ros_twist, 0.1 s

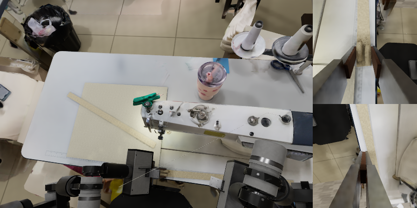R 293 -273 85, 1 0 -100, 98 -19 0, 0. L 298 -64 17, 3 -57 -82, -100 -5 -1, 22. Camera 328 -140 781, 30 17 -94, 14 -98 -13

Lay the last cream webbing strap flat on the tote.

right_twist: {linear: {x: 0.000, y: 0.000, z: 0.000}, angular: {x: 0.00, y: 0.00, z: 0.00}}
right_gripper: {position: 0.000}
left_twist: {linear: {x: 0.001, y: -0.029, z: 0.052}, angular: {x: -0.03, y: 0.00, z: -0.02}}
left_gripper: {position: 0.000}
